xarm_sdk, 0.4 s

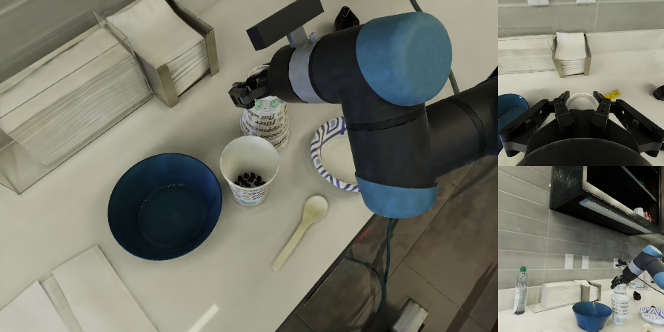R 668 -3 135, 71 1 -70, 0 -100 -1, 53. Camera 391 230 548, 35 -28 -89, -64 -77 -2
arm.set_servo_cartesian([668.4, -3.0, 135.0, -179.4, -45.2, -0.3])
arm.set_gripper_position(527)

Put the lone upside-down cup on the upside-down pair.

arm.set_servo_cartesian([667.5, -3.2, 123.9, -179.3, -44.9, -0.4])
arm.set_gripper_position(529)
